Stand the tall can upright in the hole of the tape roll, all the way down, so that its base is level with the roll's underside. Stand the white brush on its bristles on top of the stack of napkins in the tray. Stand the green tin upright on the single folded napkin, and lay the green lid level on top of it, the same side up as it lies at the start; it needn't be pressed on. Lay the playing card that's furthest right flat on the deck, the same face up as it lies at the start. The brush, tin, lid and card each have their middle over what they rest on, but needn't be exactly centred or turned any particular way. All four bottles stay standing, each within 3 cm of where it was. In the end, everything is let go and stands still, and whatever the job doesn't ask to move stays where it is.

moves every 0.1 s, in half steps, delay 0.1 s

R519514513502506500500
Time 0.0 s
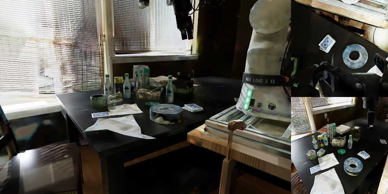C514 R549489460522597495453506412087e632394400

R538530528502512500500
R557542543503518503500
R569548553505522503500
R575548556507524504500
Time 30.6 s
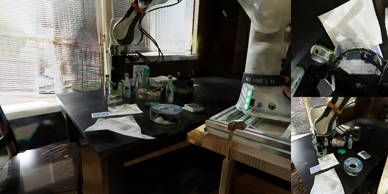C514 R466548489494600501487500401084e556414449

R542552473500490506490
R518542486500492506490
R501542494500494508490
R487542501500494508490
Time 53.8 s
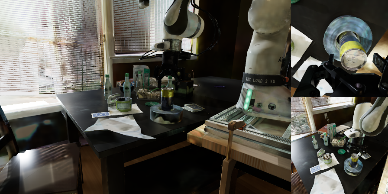C514 R527543457492599489584501446086e594389427

R500508500
R500506500
R501504502
hold
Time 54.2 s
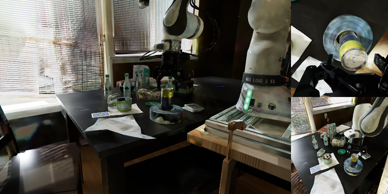C514 R527544457493599488585500447088e593390428

hold
hold
hold
R503470497
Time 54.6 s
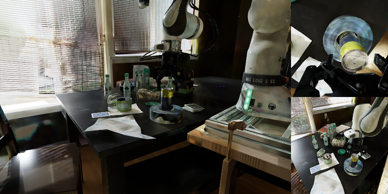C514 R527544457493599488584500446088e593390428

R507444496
R502424507502506499500
R502412517503510497500
R496436542505514495500
R493468562506518491500
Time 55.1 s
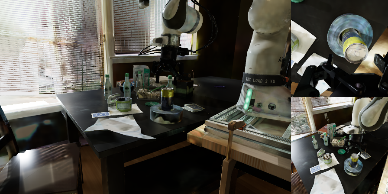C514 R525536458491599488583501445088e598389424

R493502577505518489500
R490526582503516488500
R483540582501514490500
R477548583501514490500
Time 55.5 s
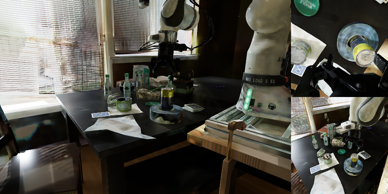C514 R523534469492599493579502439088e597389426

R471554583502516492500
R467556582502516492500
R466558578504516493500
R464560578504516493500
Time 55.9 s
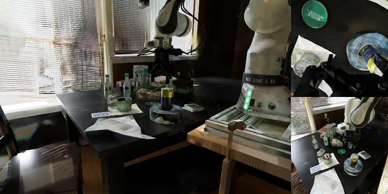C514 R519541480494600493575500434088e589392437

R462562575506516493500
R461564573506516493500
R460568568506516493500
R457570563506516493500
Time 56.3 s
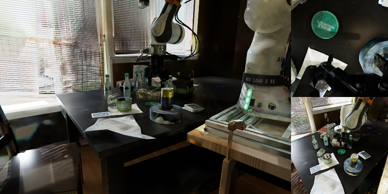C514 R515549491496600496570500429088e580398448

R456572559505516495500
R457574557505514495500
R467556541505510495500
R472552536505510495500
